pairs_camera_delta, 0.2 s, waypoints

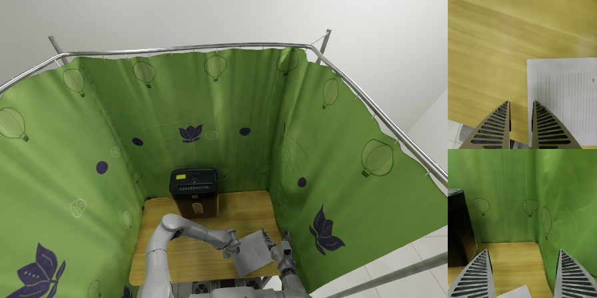R 278 450 1073, -3 -41 91, 100 -3 2, 119. L 39 688 1236, 0 69 73, 93 -27 25, 39. Camera 1428, -1 -69 -72

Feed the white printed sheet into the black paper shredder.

L: position x=+2 y=+6 z=+3 rotation rx=-0.2 ry=+0.1 rz=-0.5 grip=+1
